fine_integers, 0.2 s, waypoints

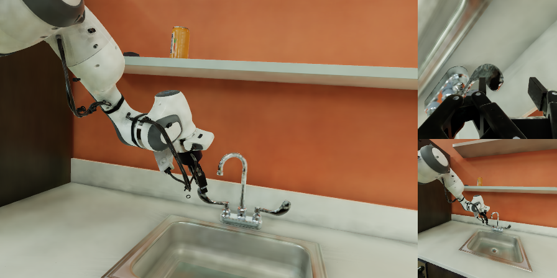R 776 -107 110, 45 -19 -87, 74 62 24, 50. Camera -79 -378 402, 95 28 -15, 30 -95 7
77588,-10663,10968,11807,23549,419,5035

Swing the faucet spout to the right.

72144,-10715,16404,10685,24244,412,4982
